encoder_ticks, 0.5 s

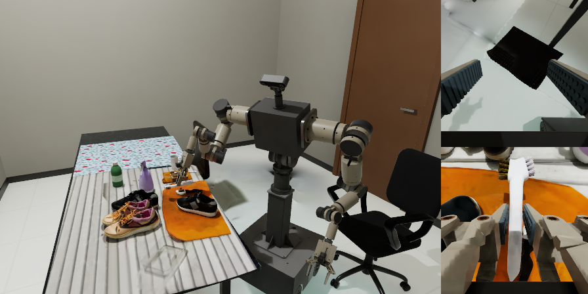R joints 159 -101 63 87 -2 -118 -126, 581 -360 95, 43 -8 -90, -43 -89 -12, 18. L joints -81 -90 108 -100 25 42 -29, 462 436 -205, 59 1 -81, 1 -100 0, 76. Base. Camera 1567 763 850, -73 -60 -34, -64 77 0
3862,895,2767,3033,2028,710,619,18,1129,1025,3279,907,2335,2523,1720,76,0,0,2048

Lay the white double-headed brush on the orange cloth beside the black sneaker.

3867,773,2754,2902,1902,708,618,0,1129,1025,3280,907,2335,2523,1720,76,0,0,2049
